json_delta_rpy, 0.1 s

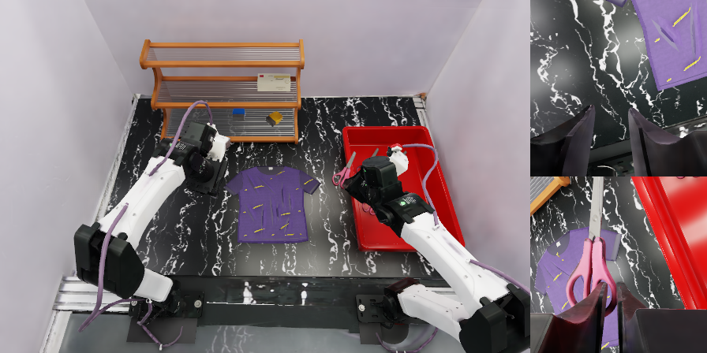R 305 -189 169, 78 5 -62, -34 -80 -49, 10. L 275 199 158, 31 -16 -94, -31 -95 6, 32. Camera -142 32 947, 51 2 -86, 2 -100 -1

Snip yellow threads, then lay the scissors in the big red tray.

{"right": {"position": {"x": 0.1, "y": -13.6, "z": -0.6}, "rotation": {"roll": -0.1, "pitch": 0.0, "yaw": -1.0}, "grip": 0.00}, "left": {"position": {"x": -1.4, "y": 3.0, "z": 0.7}, "rotation": {"roll": 0.1, "pitch": -0.2, "yaw": 0.1}}}
